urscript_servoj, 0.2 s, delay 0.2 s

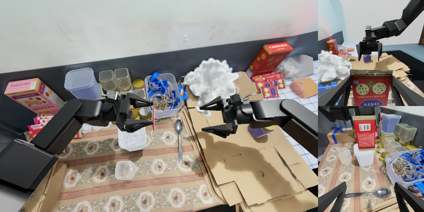R joints -15 45 35 -91 -34 60 3, 426 -130 190, 6 95 -31, 100 -8 -4, 79. L joints 15 -30 -28 88 26 -69 10, 421 52 239, -4 -100 5, -100 4 -1, 62. Torso joints 212. Base. Camera 220 24 628, 50 0 -86, -1 -100 0
servoj([-0.2607, 0.7776, 0.6043, -1.5798, -0.5867, 1.0523, 0.0488]) # right
rq_move(55) # right
servoj([0.2536, -0.5236, -0.4935, 1.5402, 0.4581, -1.1977, 0.1735]) # left
rq_move(97) # left
set_torso([0.212])
set_base([0.000, 0.000, 0.0000])

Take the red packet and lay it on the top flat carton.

servoj([-0.2606, 0.5244, 0.6187, -1.5607, -0.4512, 1.0409, -0.1232]) # right
rq_move(52) # right
servoj([0.2551, -0.5266, -0.4988, 1.5402, 0.4581, -1.1944, 0.1765]) # left
rq_move(110) # left
set_base([0.000, 0.000, 0.0001])
